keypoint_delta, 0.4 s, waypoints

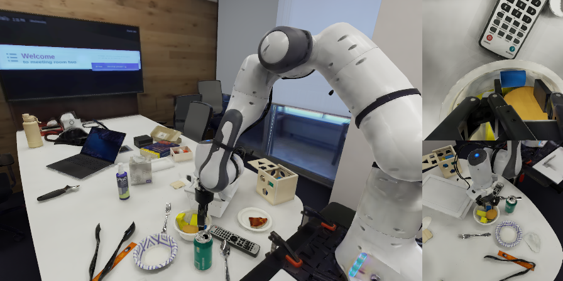R -20 609 692, -4 100 -8, -10 -9 -99, 43. Camera 662, 1 34 94, 100 -2 0

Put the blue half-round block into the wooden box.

R495509502500499496501500504
